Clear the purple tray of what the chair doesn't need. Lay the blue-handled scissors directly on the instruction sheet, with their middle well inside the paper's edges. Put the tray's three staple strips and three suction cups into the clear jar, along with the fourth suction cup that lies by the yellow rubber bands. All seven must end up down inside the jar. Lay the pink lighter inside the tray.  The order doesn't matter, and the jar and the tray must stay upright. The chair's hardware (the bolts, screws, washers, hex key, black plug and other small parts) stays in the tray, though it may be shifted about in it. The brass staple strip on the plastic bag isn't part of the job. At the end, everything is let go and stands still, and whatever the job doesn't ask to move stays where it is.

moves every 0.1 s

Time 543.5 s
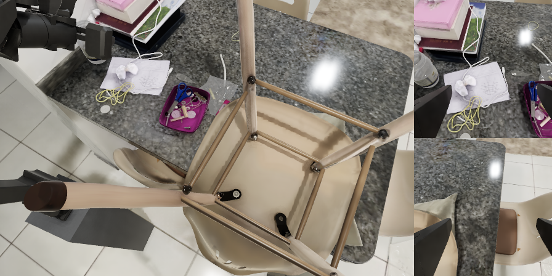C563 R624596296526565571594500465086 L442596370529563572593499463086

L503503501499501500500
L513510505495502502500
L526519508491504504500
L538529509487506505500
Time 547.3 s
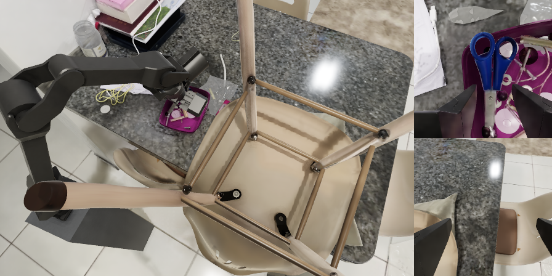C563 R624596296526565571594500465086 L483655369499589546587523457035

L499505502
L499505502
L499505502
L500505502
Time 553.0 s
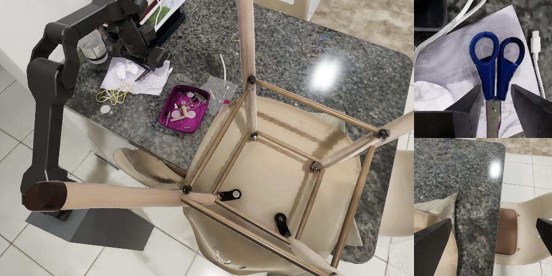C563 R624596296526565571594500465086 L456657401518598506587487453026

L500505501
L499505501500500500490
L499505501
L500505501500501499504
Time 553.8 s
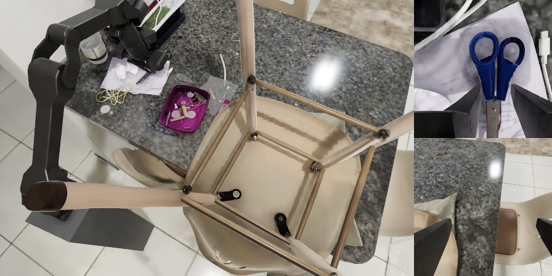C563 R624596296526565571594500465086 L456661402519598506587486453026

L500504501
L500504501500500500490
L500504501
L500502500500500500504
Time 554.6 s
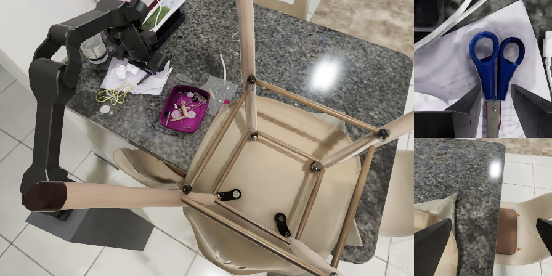C563 R624596296526565571594500465086 L456662402519598506587486453028

L499500500500500500517
L500500501500500500511
L499501500
hold
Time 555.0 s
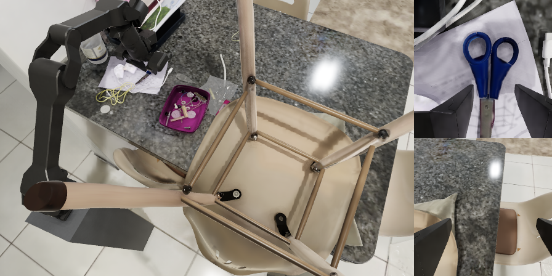C563 R624596296526565571594500465086 L456662402519598506587486453041

hold
hold
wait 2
L501481493499503502500
L501462485499506504500
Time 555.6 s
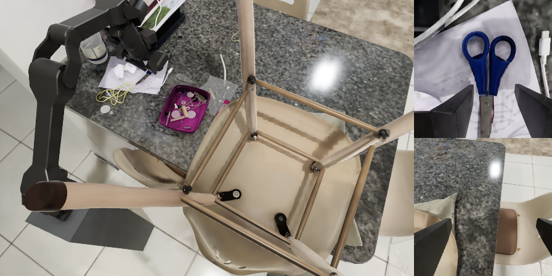C563 R624596296526565571594500465086 L456658401517598504586487451041

L504456477498512506500
L506459472498516508500
L504478482499511505500
L501492494500504502500
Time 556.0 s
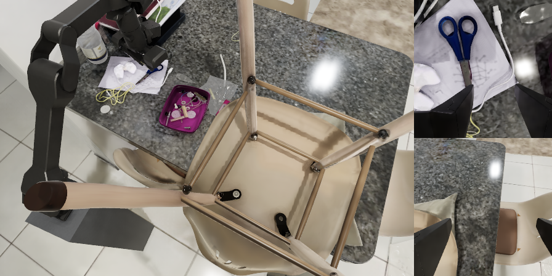C563 R624596296526565571594500465086 L457645392510600500578492438041

L498500502
hold
hold
hold
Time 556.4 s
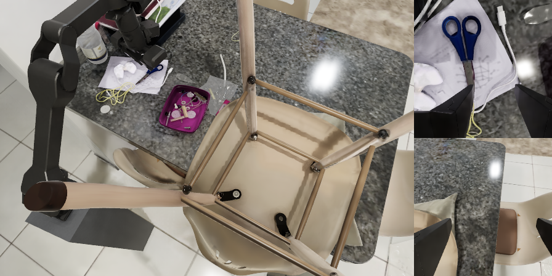C563 R624596296526565571594500465086 L457645393510600500578492438041

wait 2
L509502492500504502500
L528509470497515507500
L548516443494528513500
L555519422493538517500
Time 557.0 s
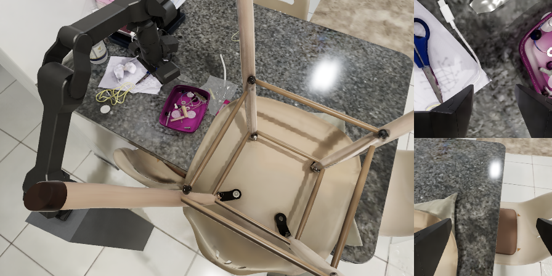C563 R624596296526565571594500465086 L470649378498600494560497420041

L549517416494541519500
L534513427495535517500
L517507452497523511500
L505503480499510505500
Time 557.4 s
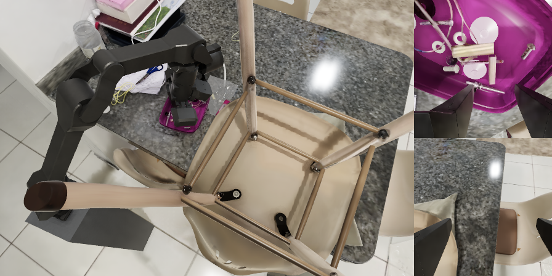C563 R624596296526565571594500465086 L481653352476597494522499402041

L499500497
hold
hold
hold
hold
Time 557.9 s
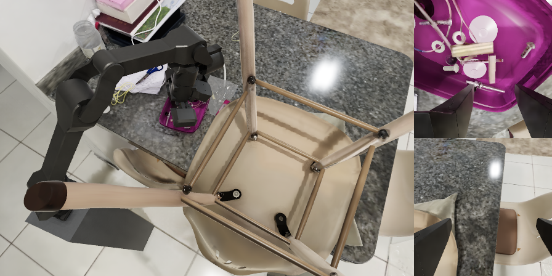C563 R624596296526565571594500465086 L481653353475597495521500402041

L500502500500499500476
L500504500500499500476
L500505500500499500489
L500505500500499500510
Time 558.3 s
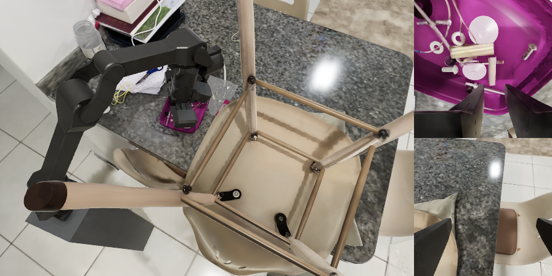C563 R624596296526565571594500465086 L481655353475597495523500403019

L499504500
L500504500
L500504500
L500504500
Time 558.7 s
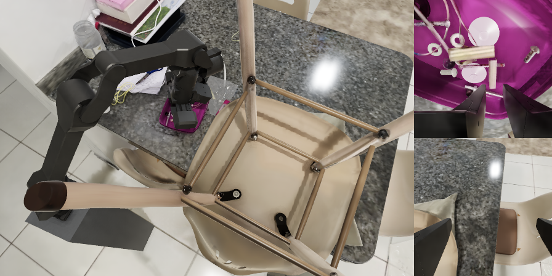C563 R624596296526565571594500465086 L481656353475597495523500403017

L500505499499499499500
L500504500
L500504500
L500504500
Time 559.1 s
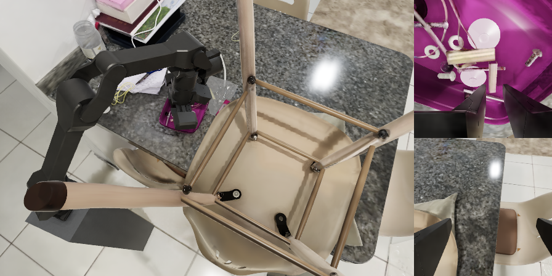C563 R624596296526565571594500465086 L481658353476597493524499403017

L500505500
L499505500
L499504500500499500500
L500504499
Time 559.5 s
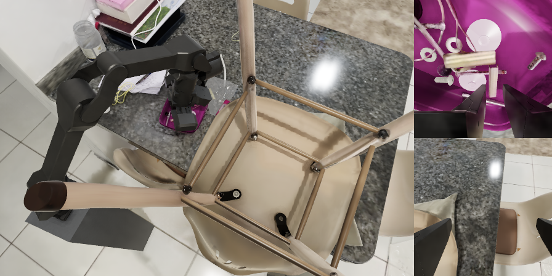C563 R624596296526565571594500465086 L481660352476597493524499403017

L500504500
L500505500
L500505500
L500504500
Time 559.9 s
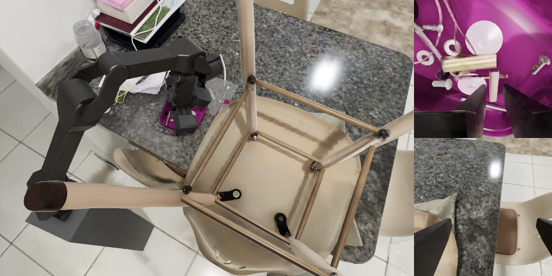C563 R624596296526565571594500465086 L481661352476597493525499403017

hold
hold
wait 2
L500500500500500501489
L500500500500500501489
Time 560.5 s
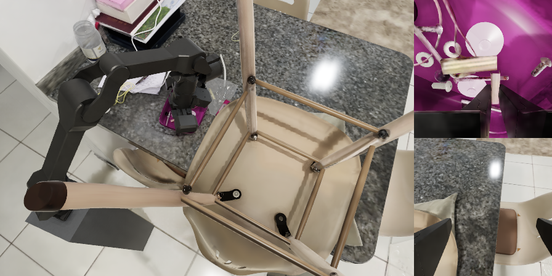C563 R624596296526565571594500465086 L481662353476597493525500403006

hold
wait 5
L500499500
L500497500
L497480502501499499500
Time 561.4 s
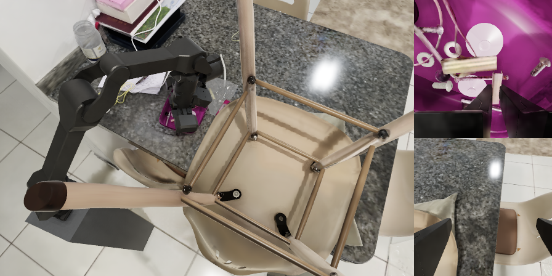C563 R624596296526565571594500465086 L481661353476597494525500403005

L494464504502498499500
L489460509505493496500
L486465511507488494500
L484470514508485493500
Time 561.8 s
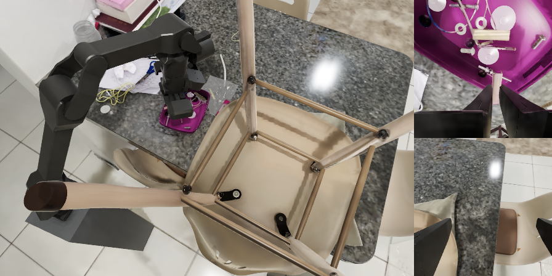C563 R624596296526565571594500465086 L477646356482598498536505407005

L482470515508485493500
L482469515509486493500
L482470516509486493500
L482469516508486493500
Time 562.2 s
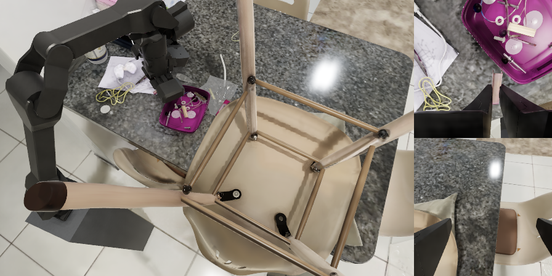C563 R624596296526565571594500465086 L470634363491599507554511417005

L482469516508486492500
L489482509505492495500
L496494503502497499500
hold
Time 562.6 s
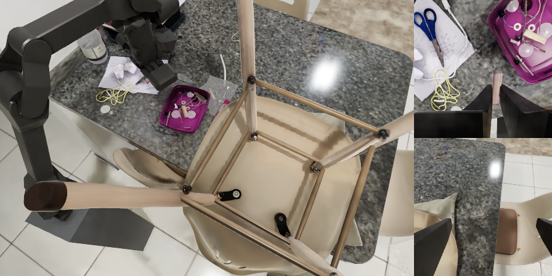C563 R624596296526565571594500465086 L467628366495599512563513423005

hold
hold
hold
L498499504501498499500
L491498517504490498500
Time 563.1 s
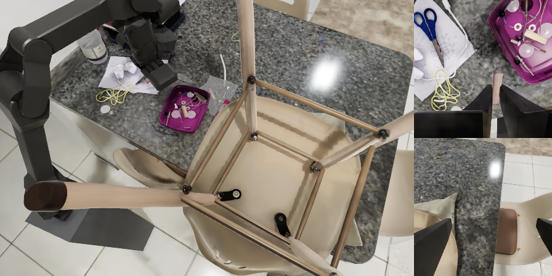C563 R624596296526565571594500465086 L466628368495599513565513425005

L481498535508479497500
L469496550512469495500
L457494560515463494500
L446491565517458493500
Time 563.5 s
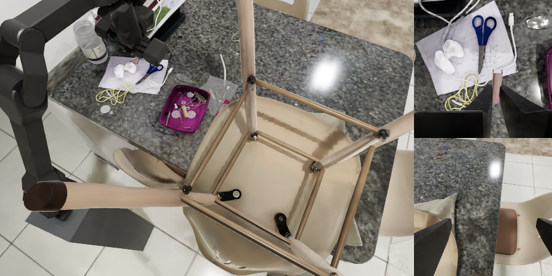C563 R624596296526565571594500465086 L453626388493596528591518462005

L435490566518455493500
L427488561519454492500
L423487553520456492500
L425487543519460493500
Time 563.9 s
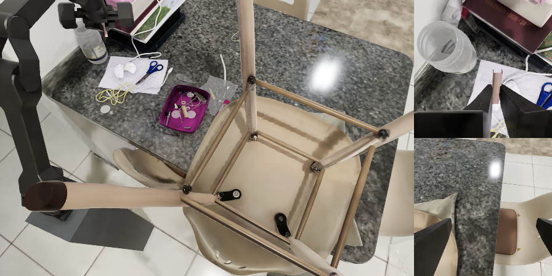C563 R624596296526565571594500465086 L424622412479587544596510526005

L433489533516466494500
L448491522513474495500
L468494513508485497500
L487497505503494499500
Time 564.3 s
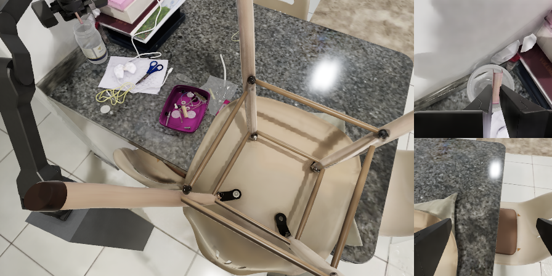C563 R624596296526565571594500465086 L406620420469582549583498556005

L498499501
hold
hold
hold
L500509503
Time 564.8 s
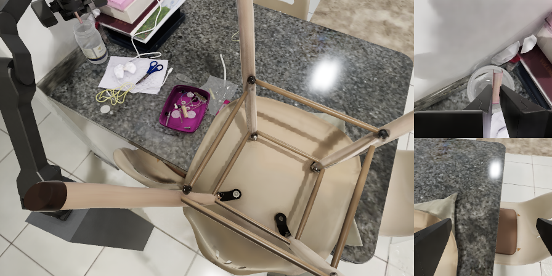C563 R624596296526565571594500465086 L406620421469582549583498556005

L500527506
L500533505
L501520502
L500504501
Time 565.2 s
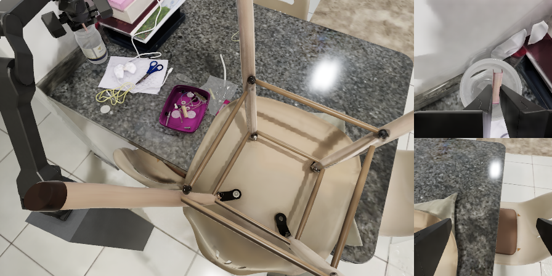C563 R624596296526565571594500465086 L406629422469582548583499556005

L500498500
hold
hold
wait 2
L500499500501500500517
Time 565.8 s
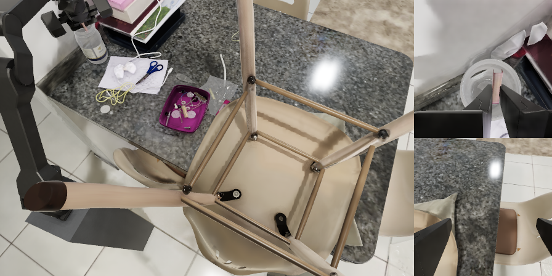C563 R624596296526565571594500465086 L406629422469582549583498556008

L500498500501500500517
L500498500500500500509
L500497500
L501491498
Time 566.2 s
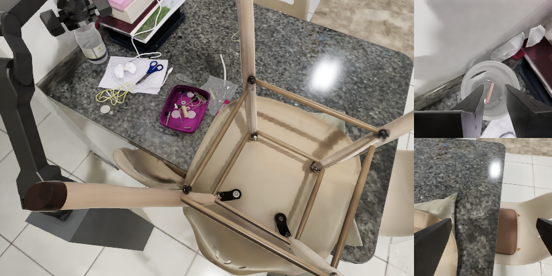C563 R624596296526565571594500465086 L406627422469582549583498556020

L503486495
L509482486
L515480477
L511488484
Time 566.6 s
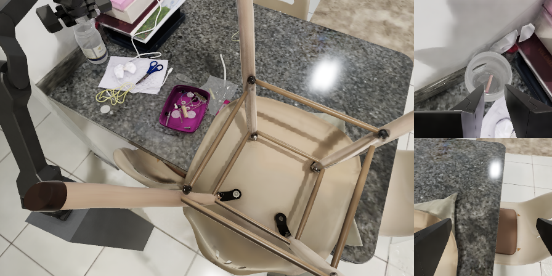C563 R624596296526565571594500465086 L410620416469581549583498556020

L503497495
hold
hold
hold
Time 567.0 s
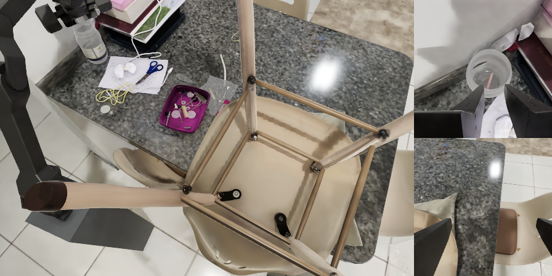C563 R624596296526565571594500465086 L410620416469581549583498556020

hold
L511506498498502498500
L541521492492507493500
L579539481485513487500
L609551462477517482500
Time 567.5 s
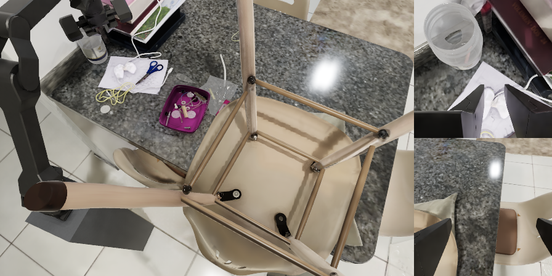C563 R624596296526565571594500465086 L431630410484590539589496546020

L621555440470518481500
L619552420466516484500
L605543409465513488500
L584533409467510493500
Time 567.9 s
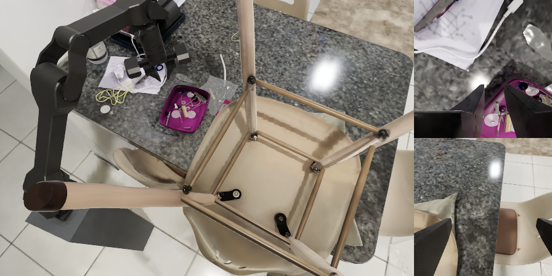C563 R624596296526565571594500465086 L475649377506600495595495530020

L559521423473507497500
L533512450483503499500
L513504479493501500500
L502500497
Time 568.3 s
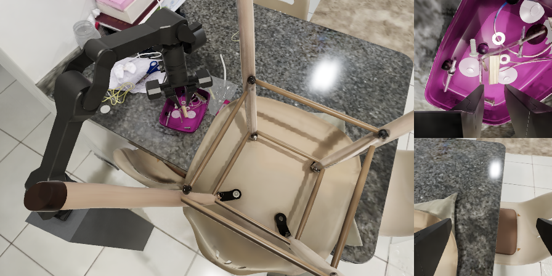C563 R624596296526565571594500465086 L487653359507597475596500526020

hold
hold
hold
hold
L500502499
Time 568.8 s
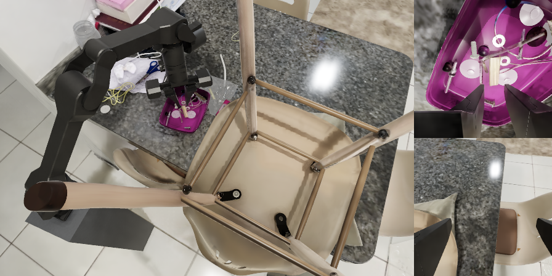C563 R624596296526565571594500465086 L487653360507597475596500526020

L501503500
L501505500
L501505500
L500504499
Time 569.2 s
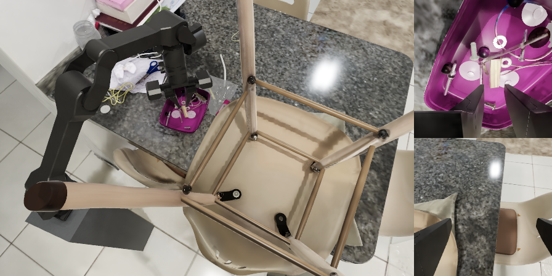C563 R624596296526565571594500465086 L487655359507597475597500526020

L500504499
L501504499
L501504500
L501505499
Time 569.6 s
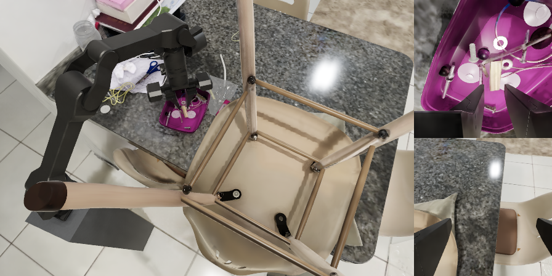C563 R624596296526565571594500465086 L487656359507597475597500526020

L501504499
L501504499
L501504500
L500505500
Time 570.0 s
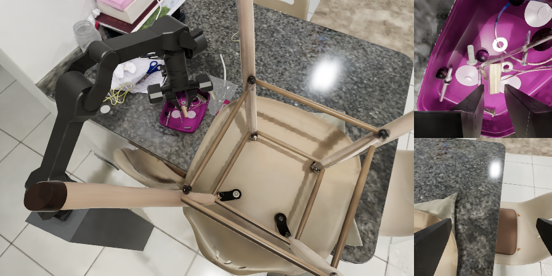C563 R624596296526565571594500465086 L488658359507597475597500526020

L501505499
L501504499
L500504500
L500505500
